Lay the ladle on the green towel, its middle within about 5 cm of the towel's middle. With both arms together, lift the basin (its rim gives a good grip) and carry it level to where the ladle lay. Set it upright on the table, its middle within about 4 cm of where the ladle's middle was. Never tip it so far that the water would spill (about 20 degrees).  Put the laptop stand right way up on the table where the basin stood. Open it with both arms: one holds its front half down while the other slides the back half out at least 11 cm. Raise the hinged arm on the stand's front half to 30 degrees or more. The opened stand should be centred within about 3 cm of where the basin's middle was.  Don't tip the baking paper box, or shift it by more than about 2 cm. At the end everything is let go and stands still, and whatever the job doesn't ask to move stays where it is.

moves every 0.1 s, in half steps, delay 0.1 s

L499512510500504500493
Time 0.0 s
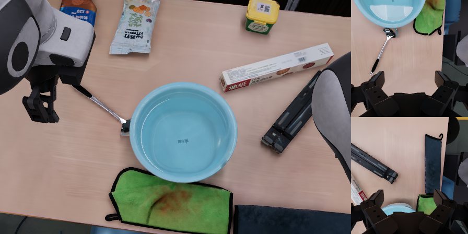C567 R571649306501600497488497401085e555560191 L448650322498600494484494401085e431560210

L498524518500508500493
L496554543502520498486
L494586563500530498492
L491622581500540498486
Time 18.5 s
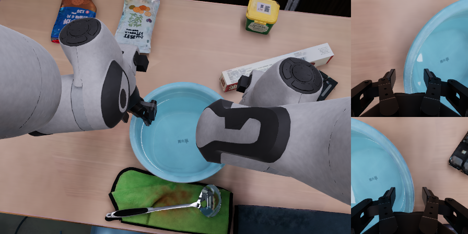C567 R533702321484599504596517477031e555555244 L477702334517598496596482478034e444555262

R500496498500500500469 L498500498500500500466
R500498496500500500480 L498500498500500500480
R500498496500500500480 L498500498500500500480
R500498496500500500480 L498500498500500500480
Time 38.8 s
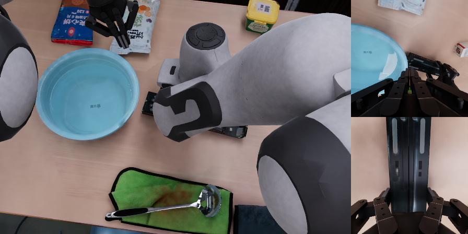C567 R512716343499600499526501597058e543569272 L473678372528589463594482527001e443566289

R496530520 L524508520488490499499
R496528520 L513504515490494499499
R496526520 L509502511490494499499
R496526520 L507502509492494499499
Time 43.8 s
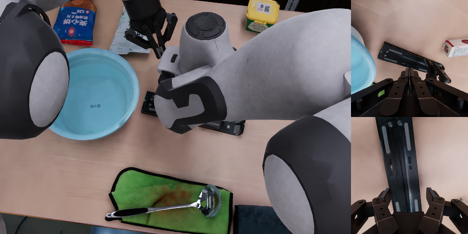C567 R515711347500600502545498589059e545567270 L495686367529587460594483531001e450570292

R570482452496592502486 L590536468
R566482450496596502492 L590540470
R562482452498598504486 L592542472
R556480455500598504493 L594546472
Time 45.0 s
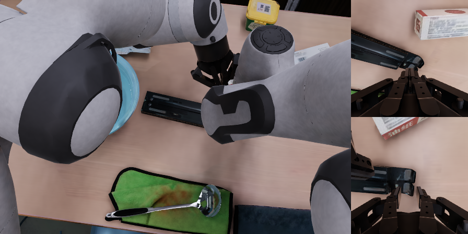C567 R542709337502600500598498482028e551561260 L532701350529587460594483531001e463575293

R495508484500514504500 L531544487
R495506486500510504500 L523536490
R493504489500508504500 L518526496
R493504489500506504500 L514518499
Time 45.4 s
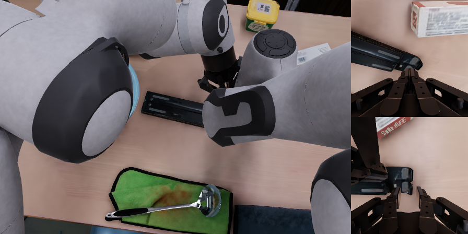C567 R542709336502600500598498478028e551561260 L534705348529587460594483531001e464576294

R493504489500506504500 L512514503
R495504488498506504500 L512514503
R495504490 L512514503
R499502494 L512514503
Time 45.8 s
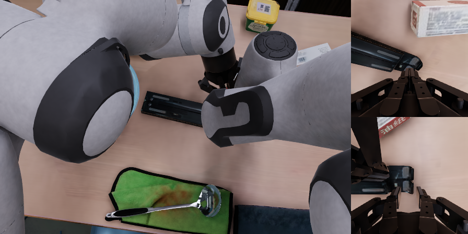C567 R541710335501600500597499475028e551561260 L534705348529587460593483531001e465577294

L510514503
L509510505
L505506508
L503502510
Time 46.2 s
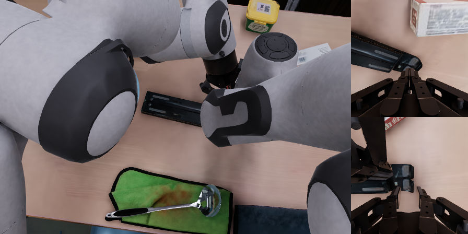C567 R541710335500600500597500475028e550561260 L535707347529587460593483532001e466577294

L503498508
L500496504
hold
L500498496
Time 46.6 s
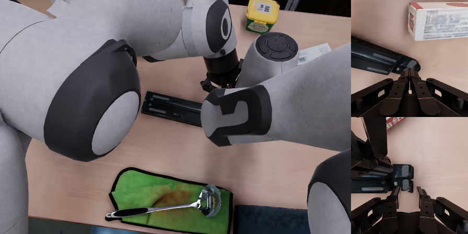C567 R541710335500600500597500476028e550561260 L536707349530587461593483532001e466578295

L499498494
L497498494
L498498496
hold
hold
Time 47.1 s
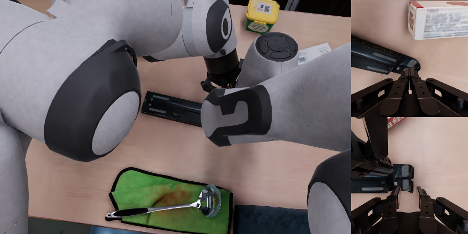C567 R541710335500600500597500476028e550561260 L536707348529587460593483532001e466578295

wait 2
R500502500 L502500498
R502506500 L502504498
R504516498 L508510495
R506524497 L511516493
R506534497 L515524491
R506542497 L517530490
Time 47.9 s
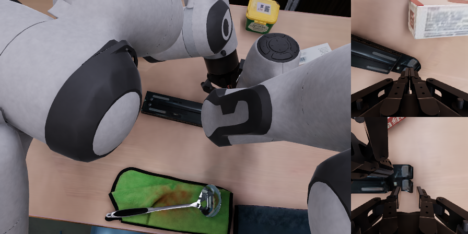C567 R542710334500600500597501476028e550561261 L536708347529586459593483532001e467579295

R502544500 L517534492
R500544500 L516536497
R498538502 L512538499
R498532504 L510538499
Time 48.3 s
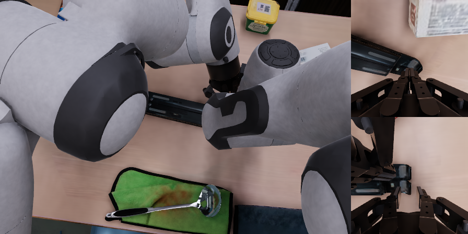C567 R542714334500600500597500476028e550562263 L537712345529586458593484532001e468580296

R498526504 L508536501
R499520506 L508536503
R499518506 L510532503
R497518506 L510530505
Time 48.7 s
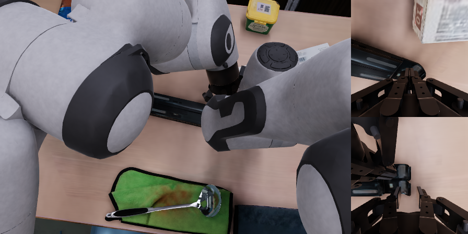C567 R543715333500600500597500476028e549563264 L537716344528586458593485533001e469582297

R497518506 L510526505504502496499
R497516506 L511520507504502496499
R499514508 L510518505504504496499
R499508508 L509518505504504496499
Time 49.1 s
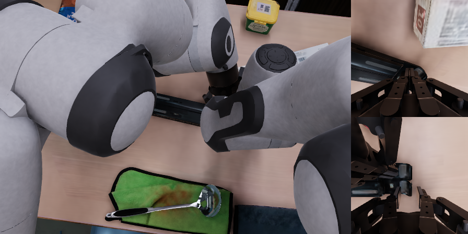C567 R542717334500600500597500476028e549564265 L538717344528586459593485534001e470583298

R501502506 L508518503504504496499
L508518503504504496499
R500496500 L508518503504504496499
R500496498 L506518503
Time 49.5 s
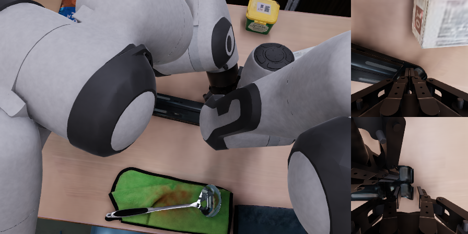C567 R542718335500600500597500476028e549565267 L538717345529586459593484532001e470583298

R500496496 L504518504
R500496496 L500518502
R500496496 L498518502
R500496496 L496518500
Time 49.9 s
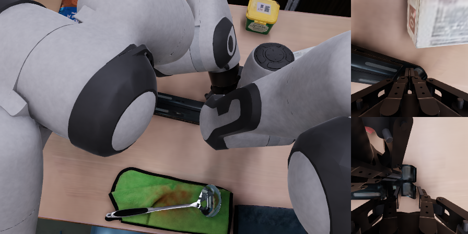C567 R542718335500600500597500476028e549565267 L539717345529586459593483531001e470583298

R500496496 L496518500
R500496496 L496518500
R500496496 L496518500
R500496496500500500472 L496518500
R500496496500500500472 L496518500
R500496496500500500475 L496518500
R494496497500498500487 L498518498
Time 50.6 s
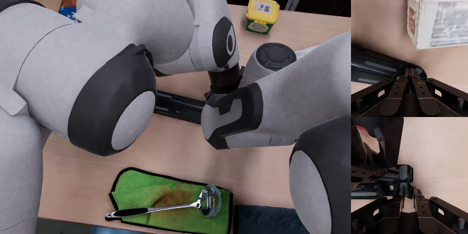C567 R543718335500600500597500475014e549565267 L539717345530586459593483532001e470583298

R492496497500498500487 L498518498
R492496497500498500487 L498518498
R492496497 L498518498
R492496497 L498518498
R492496497 L498518498
R492496497 L498518498
R492496497 L498518498
R494496497 L498518498
R494496499 L498518498
R494496499 L498518498
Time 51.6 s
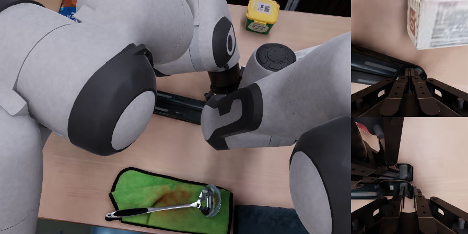C567 R543718334500600500597500475013e549564267 L539717345530586459593483532001e470583298

R494496501 L498518498
R494496501 L498518496
R494496501 L498518496
R494496501 L498518496
R494496501 L498518496
R494496501 L500518496
R496496500 L500518496
R496496500 L500518496
R494496497 L500518496
R493496493 L500518496
R490496483 L500518496
R490496475 L500518496
R487498465 L500518496
R486498459 L500518496
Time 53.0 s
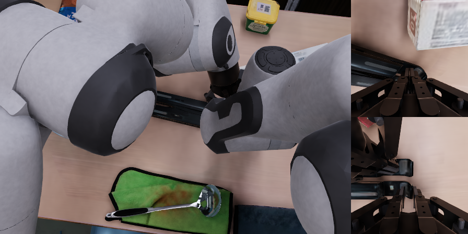C567 R542718331500600499597500476013e549564265 L539717345530586459593483532001e470583298

R486498455 L500518496
R484498453 L500518496
R484498453 L500518496
R486498453 L500518496
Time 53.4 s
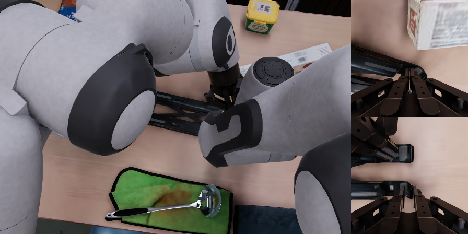C567 R541718325500600499597500477013e549562263 L539717345530586459593483532001e470583298

R486498453 L500518496
R486500453 L500518496
R486500453 L500518496
R486500453 L500518496
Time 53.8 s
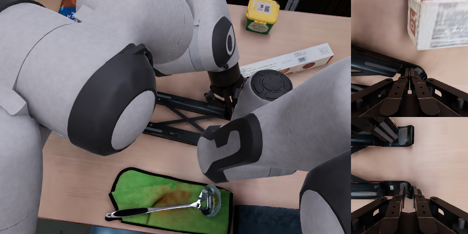C567 R539718319500600500597500477013e549561260 L539717345530586459593483532001e470583298

R486500453 L500518496
R486500453 L500518496
R488500453 L500518496
R488500453 L500518496
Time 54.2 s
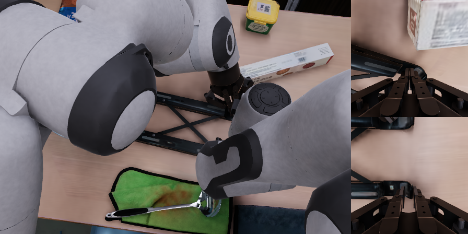C567 R537718313500600500597500477013e549560257 L539717345530586459593483532001e470583298

R488500455 L500518496
R488500457 L500518496
R491500465 L500518496
R493500470 L500518496
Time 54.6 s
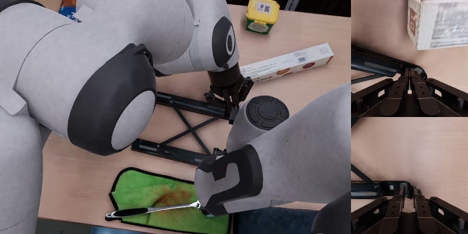C567 R536718307500600500597500477013e549559254 L539717345530586459593483532001e470583298

R494500474 L500518496
R494500476 L500518496
R494500478 L500518496
R496502480 L500518496
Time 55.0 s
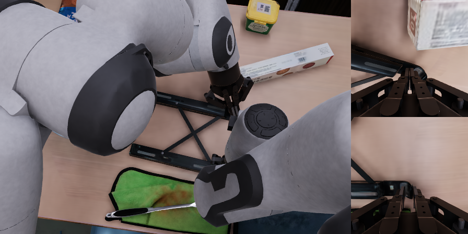C567 R535718304500600500597500477013e549558253 L539717345530586459593483532001e470583298

R496502482 L500518496
R497502486 L500518496
R497500490 L500518496
R499500492 L500518496
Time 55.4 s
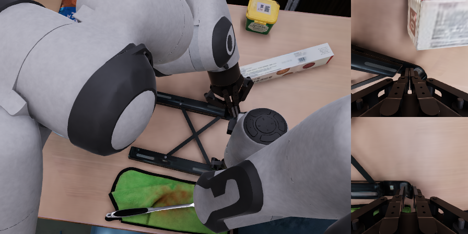C567 R535718302500600500597500477013e549558252 L539717345530586459593483532001e470583298

R499500494 L500518496
R500500496 L500518496
R500500496 L500518496
L500518496
L498518496
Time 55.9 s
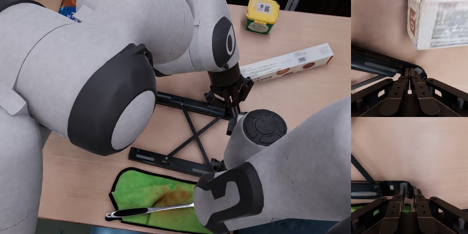C567 R535718302500600500597500476013e549558252 L539717345530586459593483532001e470583298

L498518498
L498518498
L498518498
L498518498
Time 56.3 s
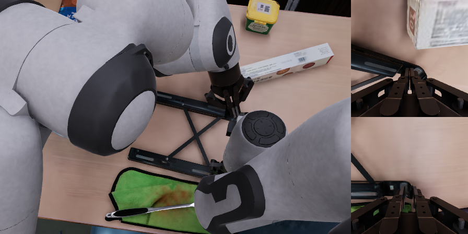C567 R535718301500600500597500476013e549558252 L539717345530586459593483532001e470584298

L498518498
R502502502 L498516498
L498514498
L496508498
L496502498
L496488502
L496476504
L489462507504506500514
L483448510506514497505
L463444511510536497512
